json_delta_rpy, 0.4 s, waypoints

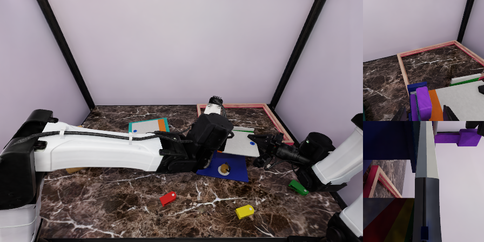R 318 -257 148, 59 81 -1, 2 0 100, 5. L 294 -100 235, 89 -35 -28, -36 -93 1, 40. Camera -89 1 581, 76 1 -65, 0 -100 -1

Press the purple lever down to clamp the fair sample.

{"right": {"position": {"x": 2.1, "y": 0.8, "z": 1.3}, "rotation": {"roll": 0.1, "pitch": -0.5, "yaw": 0.5}, "grip": 0.00}, "left": {"position": {"x": -1.0, "y": 0.7, "z": -1.9}, "rotation": {"roll": 0.6, "pitch": 0.0, "yaw": -0.2}}}
